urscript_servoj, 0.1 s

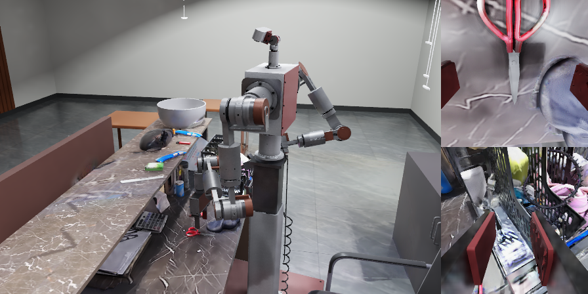R joints 54 -92 -116 -111 -74 46 74, 215 -275 185, 80 -31 -52, -36 -93 0, 27. L joints -86 -88 150 -107 3 103 -62, 270 188 73, -1 1 -100, 5 -100 -1, 84. Camera -429 1654 1043, 36 -87 -34, -93 -38 0
servoj([0.9386, -1.6077, -2.0270, -1.9439, -1.2855, 0.8110, 1.2957]) # right
rq_move(174) # right
servoj([-1.4944, -1.5359, 2.6193, -1.8602, 0.0440, 1.7979, -1.0820]) # left
rq_move(1) # left

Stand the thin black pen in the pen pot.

servoj([1.0792, -1.6403, -2.0151, -1.9231, -1.0689, 0.9469, 1.1910]) # right
rq_move(173) # right
servoj([-1.4962, -1.5383, 2.6228, -1.8608, 0.0466, 1.7987, -1.0819]) # left
